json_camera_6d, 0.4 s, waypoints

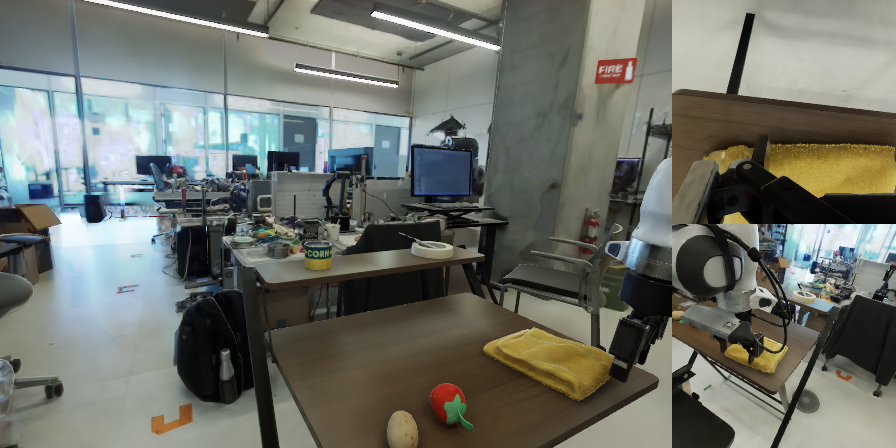R 474 239 532, -9 97 23, -83 6 -56, 89. Camera 366, 3 -98 -17
{"arm": {"position": [0.474, 0.239, 0.532], "rotation": [0.557, 0.244, -0.794, -0.826, 0.059, -0.561], "gripper": 0.089}}

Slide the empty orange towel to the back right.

{"arm": {"position": [0.475, 0.242, 0.538], "rotation": [0.571, 0.266, -0.777, -0.816, 0.073, -0.574], "gripper": 0.089}}
